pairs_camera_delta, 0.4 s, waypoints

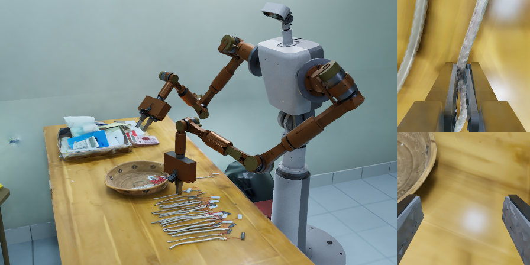R -269 -26 2093, -53 82 -20, -67 -26 70, 45. L -83 243 1846, -5 95 30, -67 -25 70, 4. Camera 874, 0 -94 -34

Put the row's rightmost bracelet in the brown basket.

R: position x=-2 y=-1 z=+2 rotation rx=-0.1 ry=-0.1 rz=-0.2 grip=-1 | L: position x=+0 y=-11 z=-5 grip=-4
